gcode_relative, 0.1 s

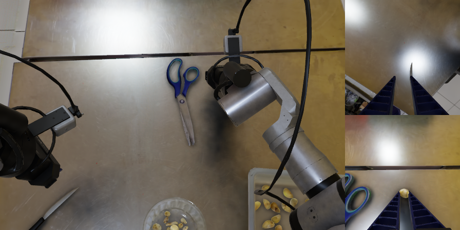R 647 -172 15, 70 5 -71, 7 -100 0, 17. L 350 217 142, 17 -20 -96, -77 -64 0, 31. Camera 145 -7 864, 40 -2 -92, -1 -100 2

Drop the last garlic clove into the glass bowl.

T1 G91 G1 X-0.3 Y0.2 Z11.9 A-0.1 B0.1 C0.0 S11.3
T2 G91 G1 X0.0 Y0.0 Z0.0 A0.0 B0.0 C0.0 S30.8
